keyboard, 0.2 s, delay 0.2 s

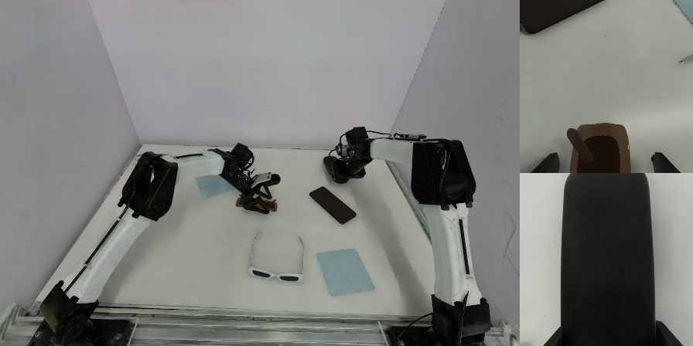R 325 640 720, -8 88 46, 99 0 16, 60. L 35 645 581, 73 66 -18, -16 -9 -98, 70. Camera 674, 1 66 75, 100 -2 0

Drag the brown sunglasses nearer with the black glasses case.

R> x40 L> x1
